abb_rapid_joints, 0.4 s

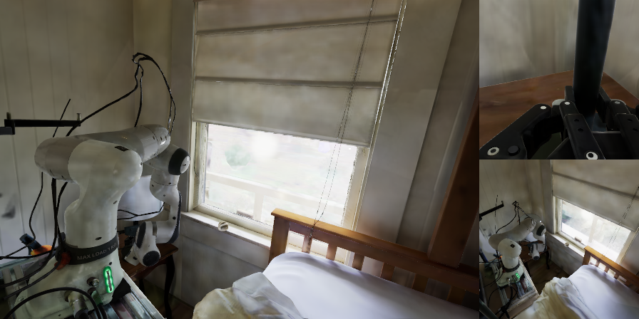R joints 26 83 12 -99 136 110 -11, 340 504 -168, 25 94 -24, 97 -26 0, 27. Camera -177 -613 568, 74 63 -23, 66 -75 9
MoveAbsJ [26.3,83.0,12.0,-99.5,136.4,110.5,-10.6], vmax, fine, tool0;
g_MoveTo 26.7;

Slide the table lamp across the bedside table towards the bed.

MoveAbsJ [26.5,82.8,11.8,-99.7,136.7,110.8,-10.4], vmax, fine, tool0;
g_MoveTo 67.2;
